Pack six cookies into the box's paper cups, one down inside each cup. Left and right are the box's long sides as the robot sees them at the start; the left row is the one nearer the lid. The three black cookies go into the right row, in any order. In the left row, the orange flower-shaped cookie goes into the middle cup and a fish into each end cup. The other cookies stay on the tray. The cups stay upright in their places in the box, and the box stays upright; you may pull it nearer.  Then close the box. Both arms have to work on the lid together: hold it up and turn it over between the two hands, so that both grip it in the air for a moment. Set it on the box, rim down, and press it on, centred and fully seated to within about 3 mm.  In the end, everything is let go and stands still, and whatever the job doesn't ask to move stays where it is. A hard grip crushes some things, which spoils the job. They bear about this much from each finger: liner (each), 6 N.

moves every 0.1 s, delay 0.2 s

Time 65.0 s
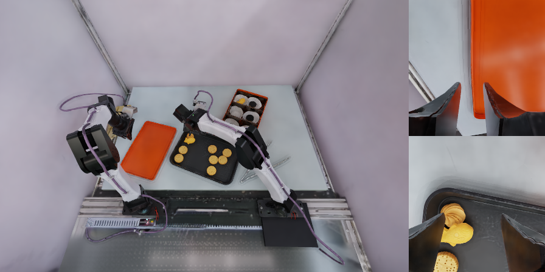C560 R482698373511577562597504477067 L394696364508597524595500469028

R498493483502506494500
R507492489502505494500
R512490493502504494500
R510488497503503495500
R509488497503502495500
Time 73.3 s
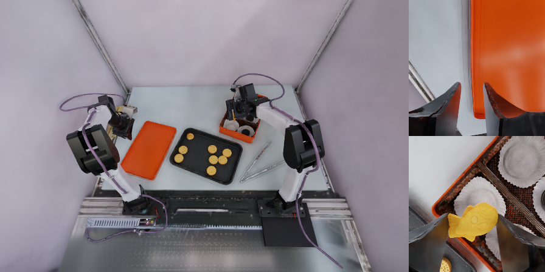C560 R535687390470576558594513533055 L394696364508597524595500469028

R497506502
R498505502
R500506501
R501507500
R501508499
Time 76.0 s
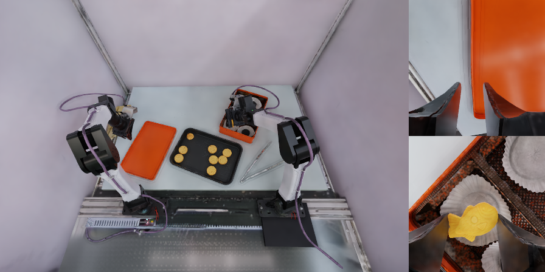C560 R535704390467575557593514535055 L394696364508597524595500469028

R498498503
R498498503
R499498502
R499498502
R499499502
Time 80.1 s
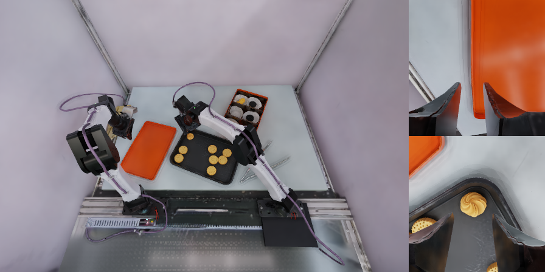C560 R476698377472587540582501557046 L394696364508597524595500469028

R499495497
R499497500
hold
hold
hold
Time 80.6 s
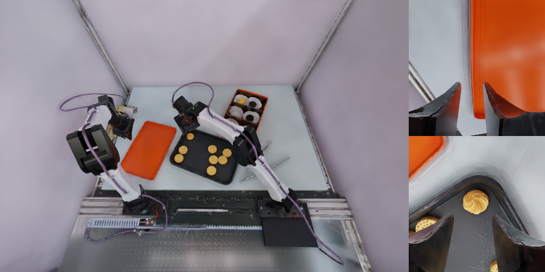C560 R475697375473587541583500556046 L394696364508597524595500469028

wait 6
R500512501
R499521500
R499522500
R500525499
R499520501
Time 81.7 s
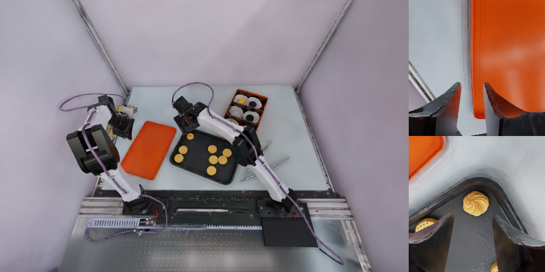C560 R475700375473588540583500556046 L394696364508597524595500469028

R498517502
R499516501
R498514501
R500517500
R501515499
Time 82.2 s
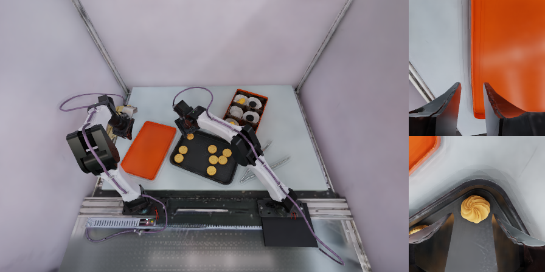C560 R474705376473587541583500556046 L394696364508597524595500469028

R501514499
R500515499
R501518499
R502518498
R502515499
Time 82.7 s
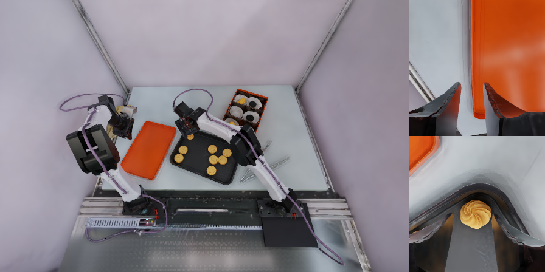C560 R474707376472587541583500556046 L394696364508597524595500469028

R502514498
R502512498
R502512498
R502512497
R502511497
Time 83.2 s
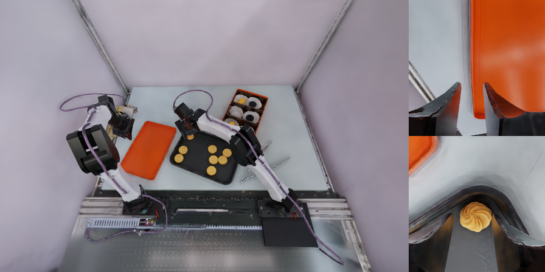C560 R474708376472586542583500556046 L394696364508597524595500469028

R501507498
R500503500
hold
hold
hold
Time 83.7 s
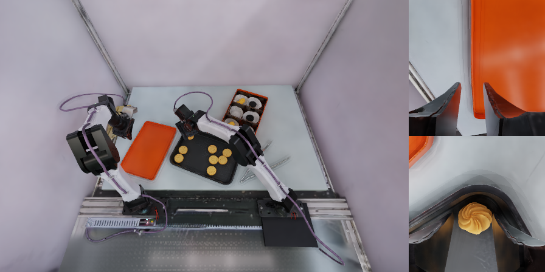C560 R474711376472587541583500556046 L394696364508597524595500469028

hold
hold
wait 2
R500500499500499500486
R500500499500500500486
R500500499500500500490
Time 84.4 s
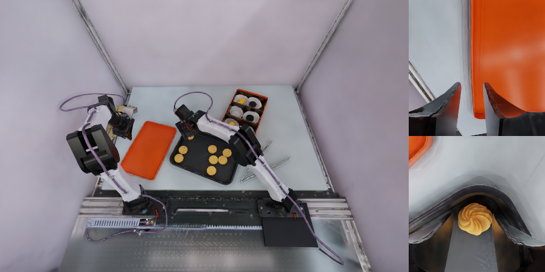C560 R474711376473587541583500556043 L394696364508597524595500469028

R501500499500500500493
R501500500500500500493
R501501500500500500493
R501490499
R501479498
R503460499
R505441500
R518426510
R532424517
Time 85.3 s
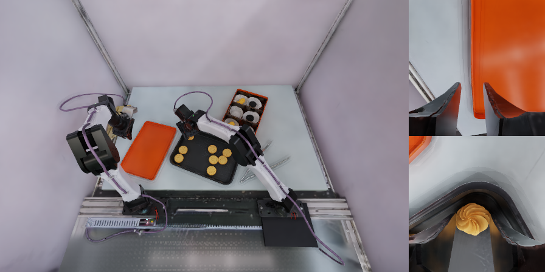C560 R475707375474588540583499556039 L394696364508597524595500469028

R556443524
R571449532
R574450538
R572455537504498502490
R568466534504497502490
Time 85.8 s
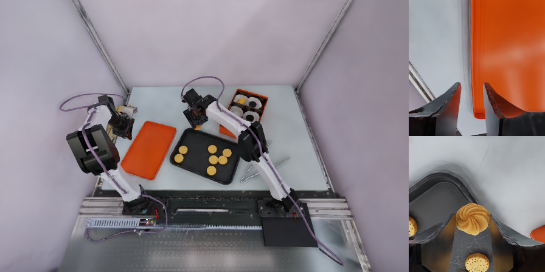C560 R493694386476589539585499553039 L394696364508597524595500469028

R564476532503495501490
R562483533503495502504
R561484536505495502500
R559487535505495502490
R555491533505495502490
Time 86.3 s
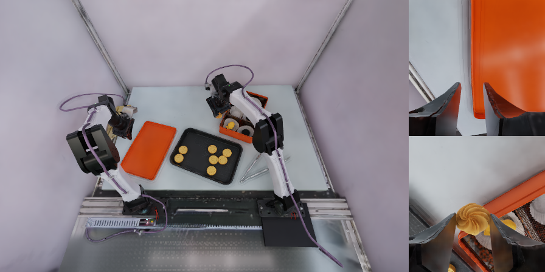C560 R521692400477589539586499551039 L394696364508597524595500469028

R545494529504495502490
R537497528504495502504
R525497524503495502500
R519496519503495502490
R510492510502496502490
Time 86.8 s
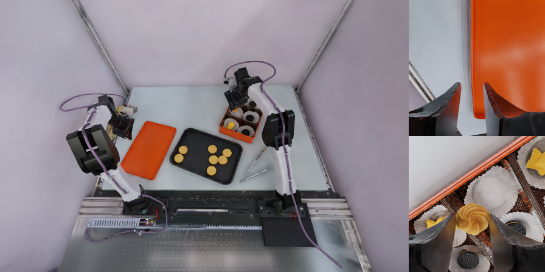C560 R542694411477588541586498551039 L394696364508597524595500469028

R503488504502496502490
R499486502502497502504
R497486502502497502500
R497486502502498502490
R497486502502498502490
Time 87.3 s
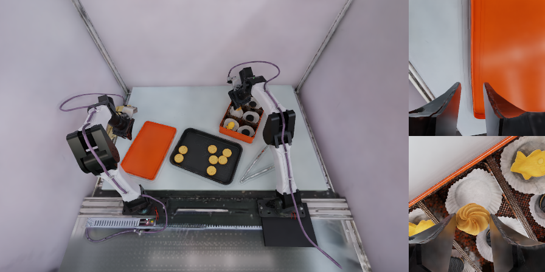C560 R545695413476588541585498553039 L394696364508597524595500469028

R498489502
R499494500501499501504
R500498499
R501499499500500500490
hold
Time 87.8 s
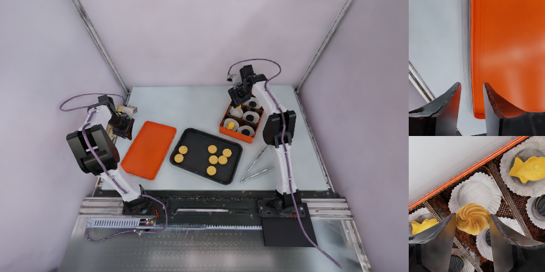C560 R544692414474587542584499555039 L394696364508597524595500469028

R501509499 L500512501
R501518498500500500504 L500523502
R501518499 L500523502
R501513502502500500490 L499528502
R499502509506500501490 L498527504
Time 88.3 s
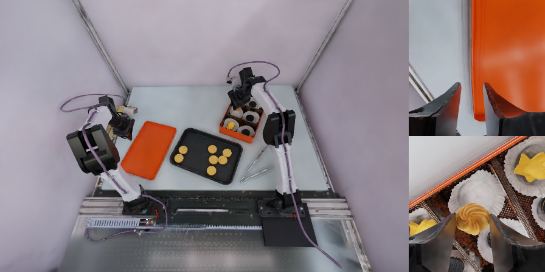C560 R544699411475590537584501555039 L395699363508597524595500469028

R499500509506501501490 L498523504
R500503506505501501504 L499522503
R500502507505501501500 L499520503
R499502506505501501490 L499519502
R499496507505501501490 L500516501
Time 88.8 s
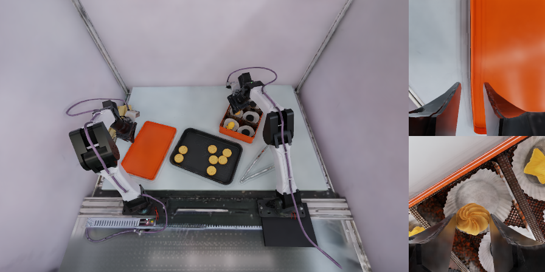C560 R544705412475589537583501555039 L394705364508597524595500469028

R499496507505501501490 L500515500
R500496506505501501504 L500514500
R500500505504501501500 L500516500
R500502504504501501490 L500517499
R500499505504501501490 L500517499
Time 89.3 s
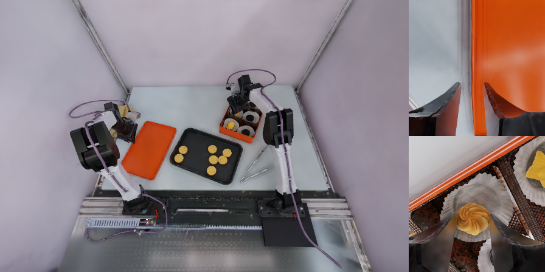C560 R544707412475589538583500555039 L394708365507597525595501469028

R500496505504501501490 L500513499
R500493505504501501504 L500510499
R500493505504501501500 L500508499
R500493504504501501490 L500508498
R500493503503501501490 L501508498
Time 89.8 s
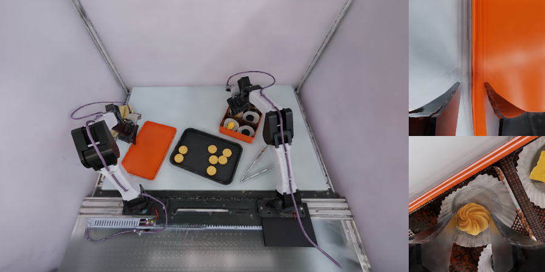C560 R544709413474589539583500555039 L394711365507597525595501469028

R500492503 L501508497
R500488503503501501504 L501507498
R500489503 L500504499
R500491502502500500490
R500495502
